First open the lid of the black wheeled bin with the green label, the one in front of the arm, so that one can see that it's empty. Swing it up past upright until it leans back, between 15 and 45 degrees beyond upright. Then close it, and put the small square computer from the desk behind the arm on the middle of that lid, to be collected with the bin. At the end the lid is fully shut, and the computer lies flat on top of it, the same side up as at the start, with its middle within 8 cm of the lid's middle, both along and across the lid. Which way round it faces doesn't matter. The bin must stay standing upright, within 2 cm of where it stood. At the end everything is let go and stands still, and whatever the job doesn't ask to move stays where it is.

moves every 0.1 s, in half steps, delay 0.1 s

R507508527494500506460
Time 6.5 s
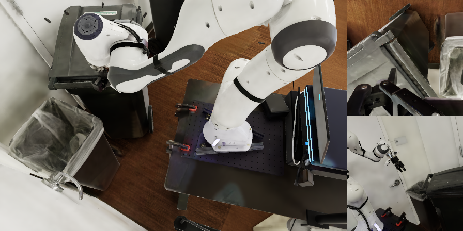C563 R437673375489596527450518416087e558575343

R511518556488502509460
R517526580482502515460
R521530592481500516460
R523532593480500518462
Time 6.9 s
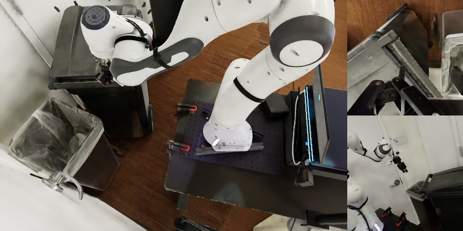C563 R438676384485597521447510416056e558575345

R522530591481500519472
R521530590480500521481
R519530591480500521491
R518532593480500521500
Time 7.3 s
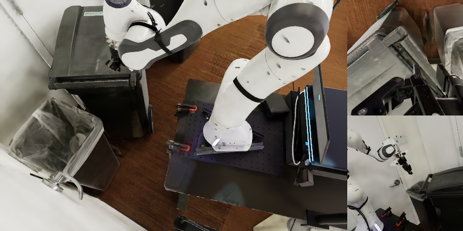C563 R441680398477597511445497416028e558575349

R517532592480500521500
R513534587479500520500
R509534585478500522500
R505532587479500523500
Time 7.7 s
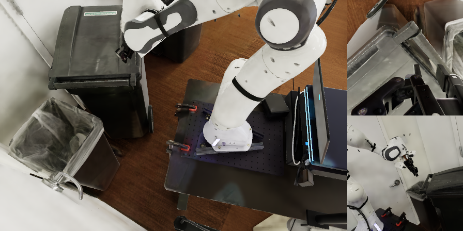C563 R446686413467594499445479419028e556575355

R502530593479500523500
R500528596480500521500
R500528600480500521500
R499530598479500520500
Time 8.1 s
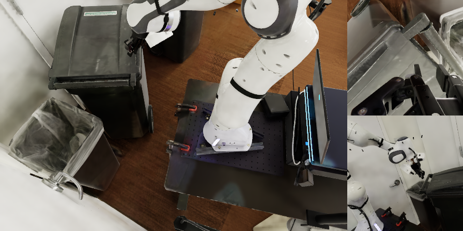C563 R448690425457590490446465424028e551575361

R498528599479500520500
R497530601478500522500
R496532603478500522500
R495532600480498521500
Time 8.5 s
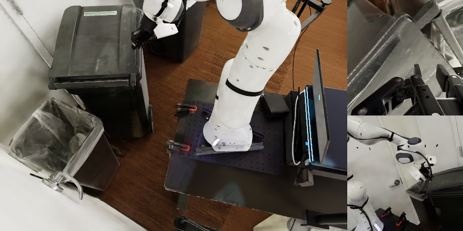C563 R450693437446581479449448431028e539576367

R498536604479498520500
R498540607478498522500
R500540600479500520500
R501544603478500522500
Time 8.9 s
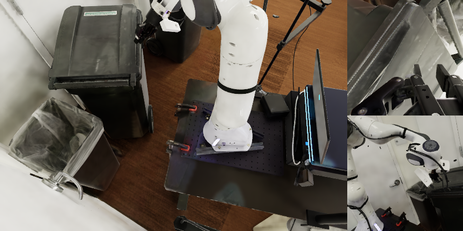C563 R451697450437571470455435439028e522582376

R497544601474500524500
R493538585478500522500
R493540589474500524500
R490540590472500527500
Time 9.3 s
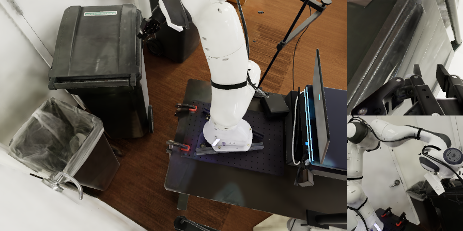C563 R452703463428558462462421452028e511595391

R489528573477498523500
R493532577474500527500
R491532581471500529500
R486530585466502533500
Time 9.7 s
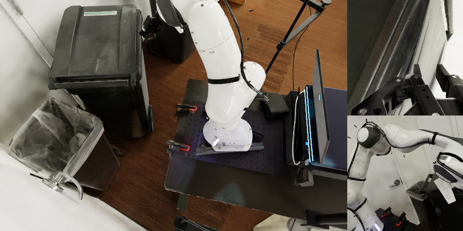C563 R452707471422546457470413461028e509607403

R487532583461504533500
R489526564468502525500
R486522554471500525500
R482512545473500521500
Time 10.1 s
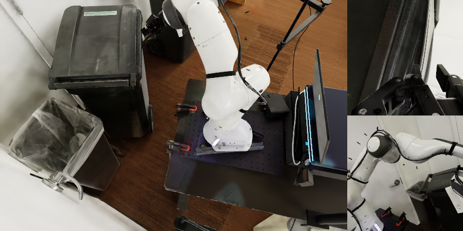C563 R452713480416528454482405476028e513622416

R480506544473500521500
R485502536478500517500
R489500533481500516500
R491498530481500516500
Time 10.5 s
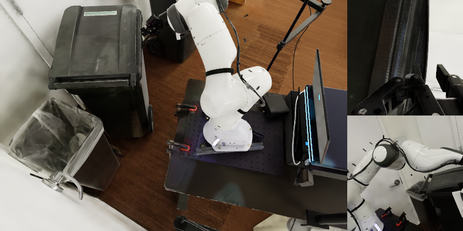C563 R450716484414515452490401487028e516634423

R491496527481502516500
R491496527481502516500
R492498525481502516500
R494494522484500514500
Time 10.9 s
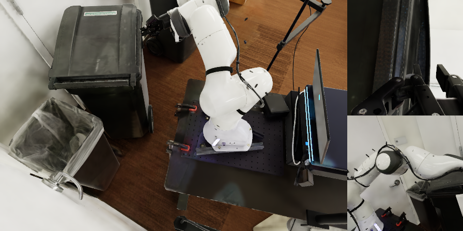C563 R449717486413507452495400493028e518640425

R496492519488500512500
R498488515492500509500
R499484513494500506500
R498482511494500506500
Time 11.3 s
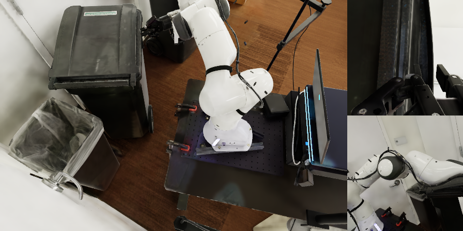C563 R448719487412503452498400496028e520645427

R499480509495500504500
R500486507
R501492505
hold
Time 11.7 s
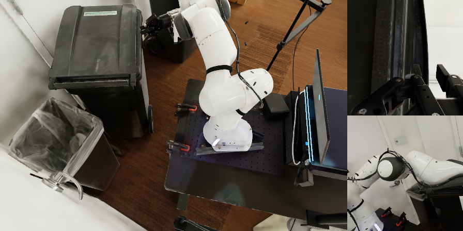C563 R448716489412501452500400498028e521645427

hold
hold
hold
hold
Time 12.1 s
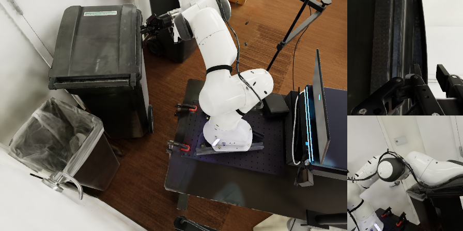C563 R448716489412500452500400498028e521646427

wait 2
R487496494500496500500
R476492490
R472492488500494500500
R470496489
R473502491
R474506493
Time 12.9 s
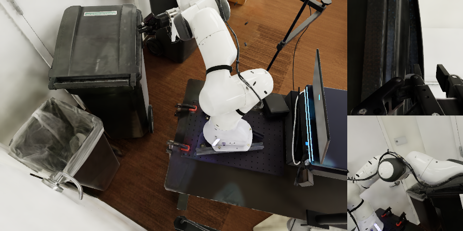C563 R444714488413499450502400499028e520646427

R474508496
R480510498
R479512499
R478512501
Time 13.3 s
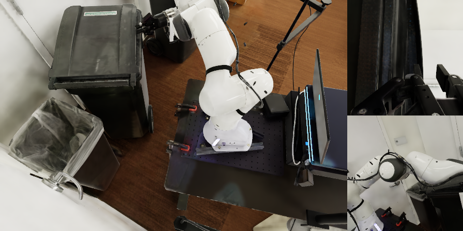C563 R442714487414498449502400499028e519647427

R476512502503502495500
R477512503503502495500
R482512503503502495500
R486512503503502495500
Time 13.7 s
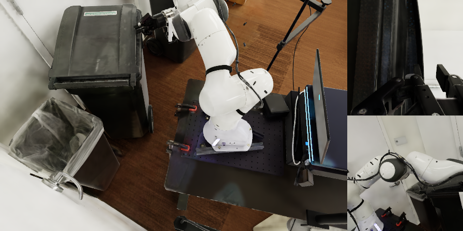C563 R440713486414498448502400499028e519647427

R490512505503502495500
R490514505503502495500
R491510504
R495508501
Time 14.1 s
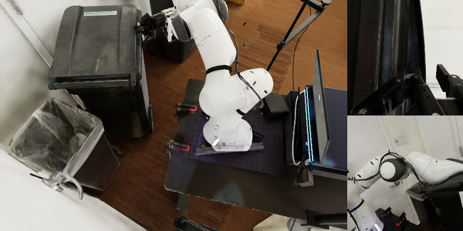C563 R439714487414500449501400498028e519647426

R497504501
hold
hold
hold
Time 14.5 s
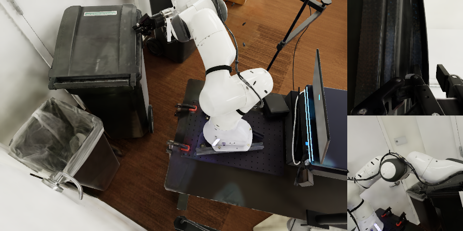C563 R439715487414501449500400498028e518647426

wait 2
R503500499500500500472
R501500498500500500472
R501500498500500500475
R501500498500500500484
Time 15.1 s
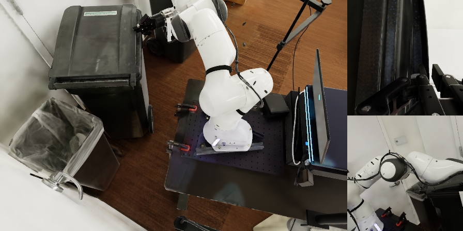C563 R439715487414501449500400498005e518647426

R501498498500500500494
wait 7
R500482496506500501497
R501464494512500503497
R503420483528500503497
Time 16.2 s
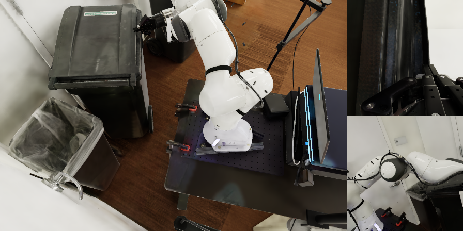C563 R439715487414503449499400496003e517643425

R503376472544500505497
R505338454554500507497
R504356458544502508497
R504350447546502509497
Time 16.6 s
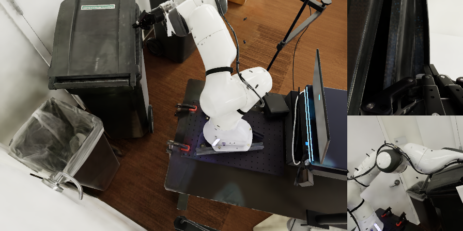C563 R439703485415512449499402478003e516632421

R505350433549504511497
R507344420556504513497
R506372431544504513497
R506370417547504512497
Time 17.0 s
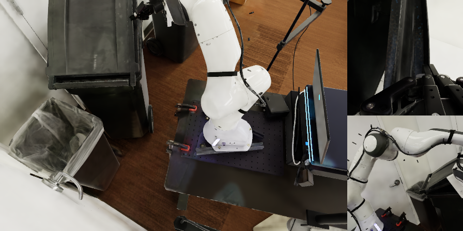C563 R440687478415522452500409458003e516611411

R508368406549502511497
R507364388556502513497
R507388404545500511497
R508388390547500512497
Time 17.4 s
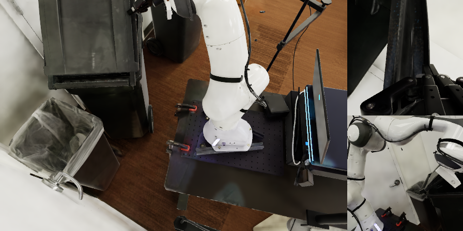C563 R441673469414530459501420440003e521594396

R508392379551500512497
R510388361558498512497
R509410381546498509497
R509420381543496510497
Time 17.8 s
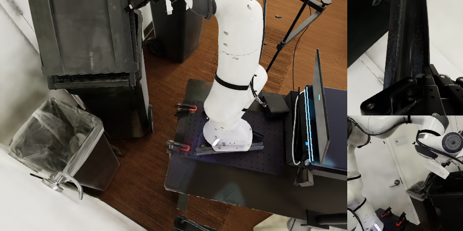C563 R442661456413536467502434425003e531581380

R507432388541496509497
R507438388542496507497
R506452405535494507497
R506454398536494506497
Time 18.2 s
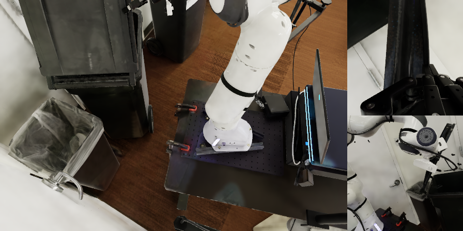C563 R442653445412538473503447415003e544576365

R506458394539494505497
R507458385545494504497
R506466401537494504497
R507470396538494502497
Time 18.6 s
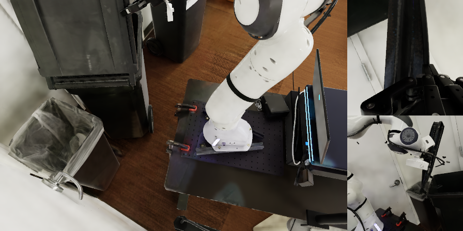C563 R443648433411540480503461408003e557575352

R506476394540494503497
R507476385543494503497
R505482403537494501497
R506488398537494501497
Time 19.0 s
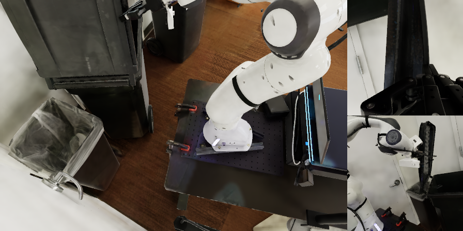C563 R444646422411542485504473404003e567577343

R505492395538494502497
R505494391543496503497
R504498409536496503497
R504502404537496501497
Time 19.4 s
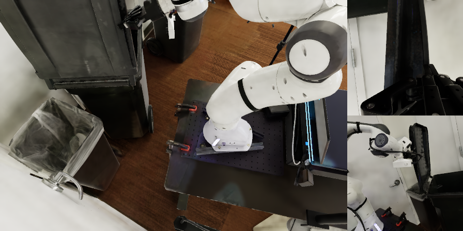C563 R445644409410543491504489401003e578583332

R504508402538496502497
R505510395541496502497
R502510415535496500497
R503516410537494501497
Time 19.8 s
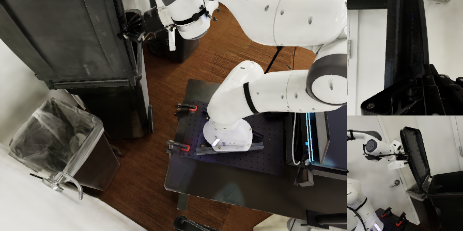C563 R446645397410543498504504400003e588590324

R503520410538496499497
R502524408539496501497
R501522421535496500497
R500524430532496498497
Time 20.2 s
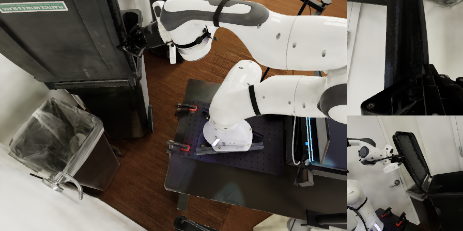C563 R447647386409542503504516401003e595596321

R500522442529496499497
R500522451527496498497
R500520458524496498497
R500518465523496497497
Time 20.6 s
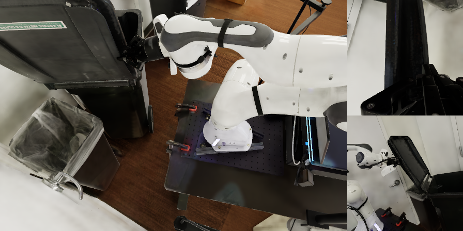C563 R447650379409541507504526403003e599601320

R498514473518498497497
R497514477518498497497
R498512480516498496497
R498512480515498498497e498494508
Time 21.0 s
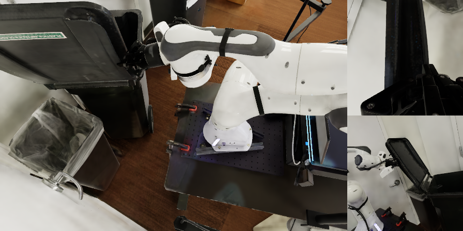C563 R447652374409540509504531405003e601602320

R498512480515498498497
R497508486514498497497
R497506493512498496497
R497504498511498497497
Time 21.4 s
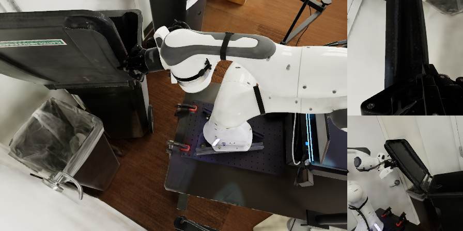C563 R448653373409540509505533406003e602603321

R497502498509500496497
R496502500509500496497e491488506
R497502501509500496497
R497502501509500496497
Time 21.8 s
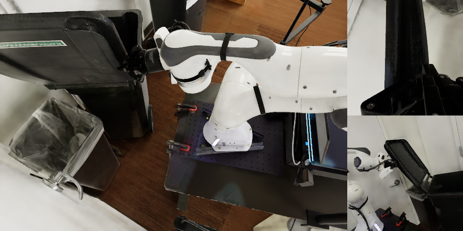C563 R448653372409540509505534406003e602603321

R496500502508500498497
R497500505507500497497
R496498507
R495498509
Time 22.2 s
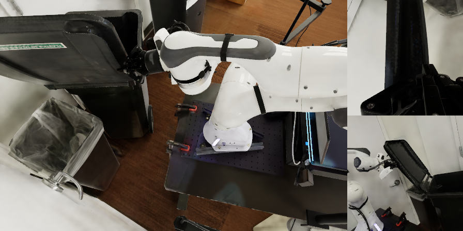C563 R448653371409540510506536407003e602602322

R495498509
R494486536492502498497
R492474563480502498497
R490464585472502497497
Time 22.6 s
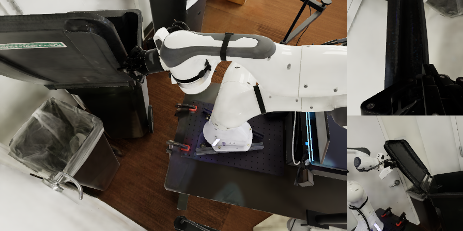C563 R447651375409541508506533406003e602601325

R491472572476500497497
R492476575473500498497
R492478579470500496497
R491476593465500495497
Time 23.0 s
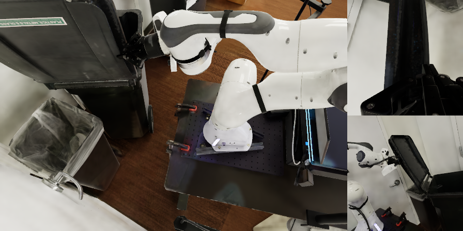C563 R447648385409542503506520402003e599596330

R491482576472500497497
R491484581470500496497
R490488585468500495497
R490488597464498494497
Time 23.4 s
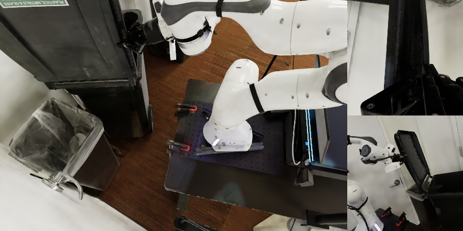C563 R446645395409542498506509401003e594592332

R491492576471498494497
R491496581469498493497
R491500584468498495497
R492502591464496494497
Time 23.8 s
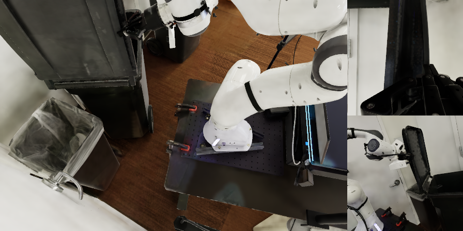C563 R445644407410542493505494400003e586585337

R492502570471496494497
R492508575469496493497
R493512577469496493497
R490514585464494494497
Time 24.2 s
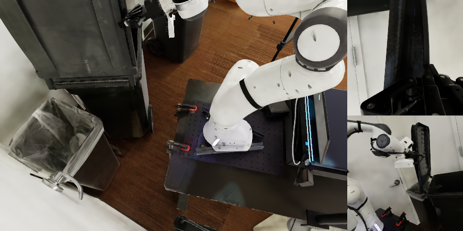C563 R444645419410541488504480402003e576580344

R493512566471494494497
R494516569471494494497
R494520569469492493497
R492524575464492494497
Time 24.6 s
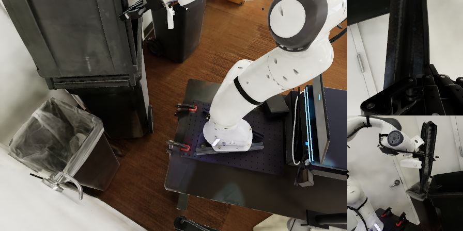C563 R444648430410540482504466406003e565576353

R494520557471492494497
R493524561470494496497
R494530564467494496497
R492534570464492497497
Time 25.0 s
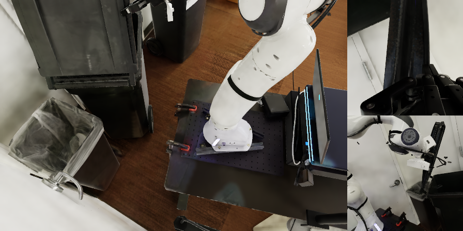C563 R443652441411539476503454411003e552575362

R494526552471492498497
R494532552469492497497
R495536555466492498497
R494540560463492499497
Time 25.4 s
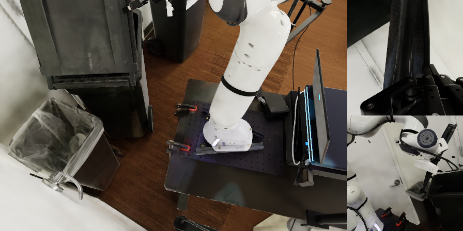C563 R442657451411536471503442419003e538578372

R495530544471492498497
R495536544468492499497
R495540544465492500497
R494544548461490499497
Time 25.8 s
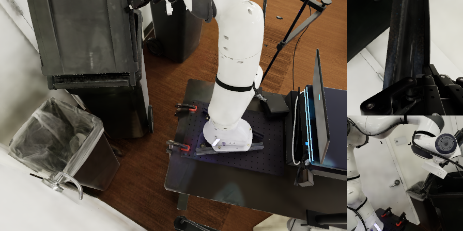C563 R441665461412533467501431427003e525584382

R496532533468490502497
R496536533467490501497
R496540533464490502497
R495544535460490501497
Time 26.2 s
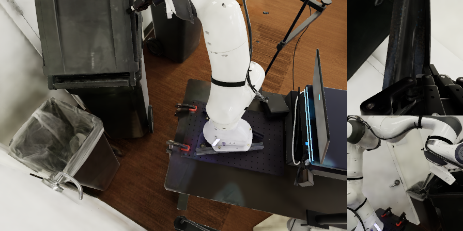C563 R441674470412529464500422437004e516593393

R496528521467490504497
R496532521466490503497
R498536520465488504496
R497542524460488504496
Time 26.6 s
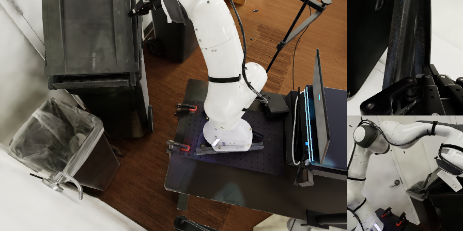C563 R440684476412525460499414449004e512604403

R499526513467488504496
R497530512466490505496
R497532512465490504496
R498540515460488504496
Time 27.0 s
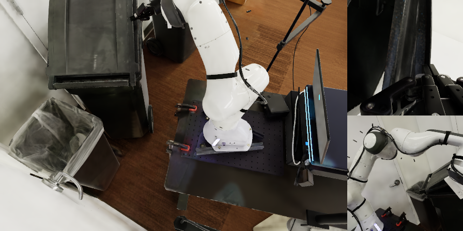C563 R439696482412519457498407464004e511618413

R499520506466488505496
R499524506465488507496
R498522503465488507496
R499518502465488507496
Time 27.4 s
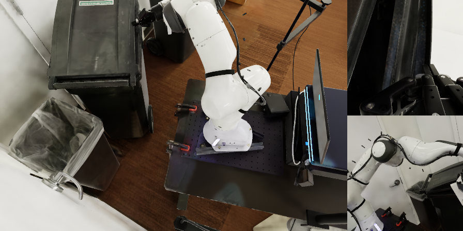C563 R439708486412513455497403477004e512630420

R499512502470488507496
R499492497476488509496
R500482496479488508496
R500474496481490507496
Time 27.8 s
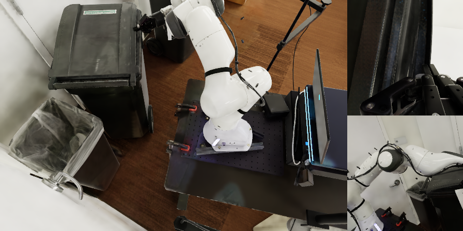C563 R439715487412509454497401487004e514639423

R500468493483490508496
R500474496484490507496
R499480497485492505496
R499484497485492505496
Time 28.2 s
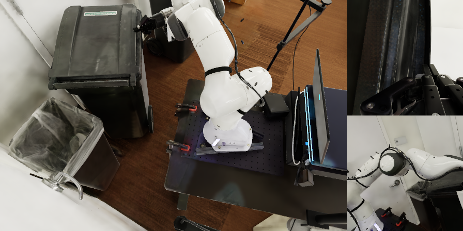C563 R439715487412506452499400491004e515643424

R499490497486494503496
R498496499485494502496
R498498499486494501496
R498498499488496500497
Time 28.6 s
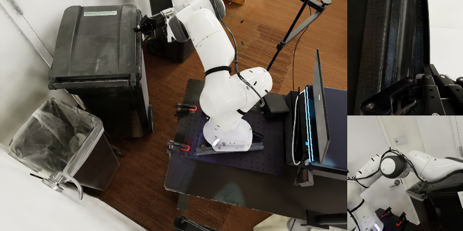C563 R439715487413502451501400495004e516645425

R498498499491496499497
R498498499494496499497
R498498499494496499497
R498498499494496499497
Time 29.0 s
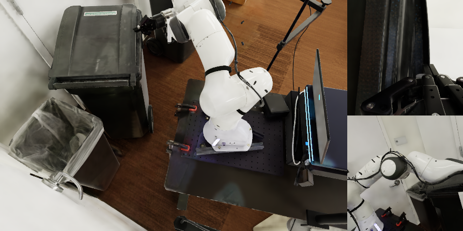C563 R439715487413501451501400496003e516647426

R498498499494496499525
R498498499494496499525
R498498499494496499524
R500490500494498499514
